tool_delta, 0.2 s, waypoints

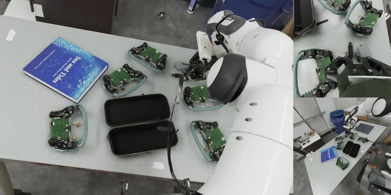R 330 872 718, -50 87 0, 0 0 100, 28. Camera 888, 15 82 55, 98 -18 0

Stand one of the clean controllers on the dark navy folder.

R502500498500500500501
